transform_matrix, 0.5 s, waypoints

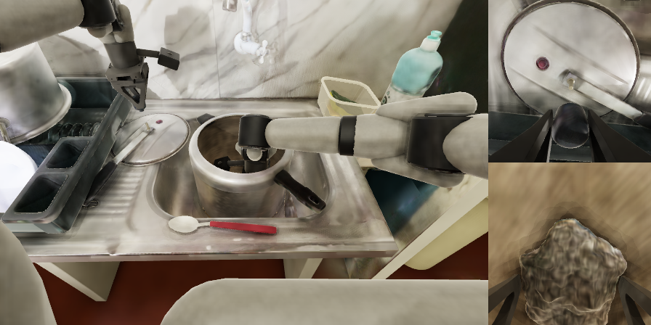R 468 30 -114, 0 -1 -100, 99 -12 0, 86. L 561 306 112, 1 -1 -100, -98 -18 0, 31. Base. Camera 63 61 419, 69 0 -72, 0 -100 0
right matrix: 0.124 0.992 -0.003 0.468 0.992 -0.124 -0.013 0.030 -0.013 -0.001 -1.000 -0.114; gripper: 0.086
left matrix: 0.178 -0.984 0.007 0.561 -0.984 -0.178 -0.010 0.306 0.011 -0.005 -1.000 0.112; gripper: 0.031
base: 0.000 0.000 0.000

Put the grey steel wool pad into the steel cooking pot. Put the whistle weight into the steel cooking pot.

right matrix: 0.119 0.993 0.006 0.471 0.993 -0.119 -0.006 0.034 -0.005 0.007 -1.000 -0.106; gripper: 0.088
left gripper: 0.023
